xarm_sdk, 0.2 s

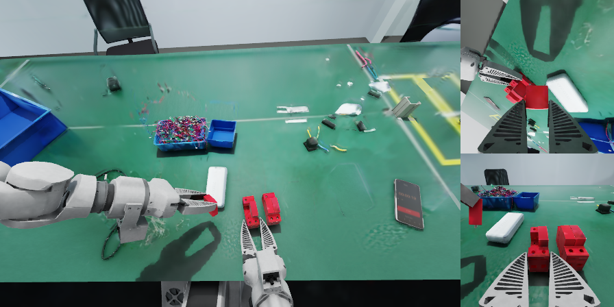R 424 -149 31, 85 15 -50, 18 -98 0, 41. L 462 -16 126, 22 -65 -73, 63 67 -40, 44. Camera 305 -114 630, 53 6 -85, 5 -100 -5
right.set_servo_cartesian([423.6, -149.4, 30.8, -180.0, -60.1, 10.1])
right.set_gripper_position(290)
left.set_servo_cartesian([461.9, -15.6, 125.7, -151.6, 33.9, 153.2])
left.set_gripper_position(315)

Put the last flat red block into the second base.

right.set_servo_cartesian([423.6, -149.4, 30.9, -179.9, -60.1, 9.9])
right.set_gripper_position(0)
left.set_servo_cartesian([462.6, -41.3, 124.7, -149.4, 38.8, 146.5])
left.set_gripper_position(242)
